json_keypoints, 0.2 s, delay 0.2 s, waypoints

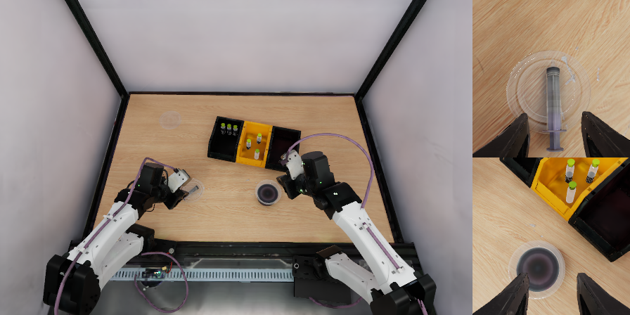R 247 -140 194, 50 45 -74, 65 -76 -1, 37. L 204 212 79, 46 -41 -79, -66 -75 0, 37. Camera -133 -22 968, 49 5 -87, 11 -99 0
{"right": {"points": [186.4, -194.1, 282.2, 228.3, -119.0, 193.9, 265.3, -161.8, 193.2]}, "left": {"points": [148.3, 260.3, 173.7, 185.0, 190.0, 79.2, 222.8, 233.2, 79.1]}}

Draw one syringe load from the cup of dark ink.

{"right": {"points": [186.6, -193.8, 282.5, 228.5, -119.2, 193.8, 265.1, -161.7, 193.1]}, "left": {"points": [158.3, 253.4, 156.8, 195.0, 182.9, 62.3, 233.4, 226.9, 62.3]}}
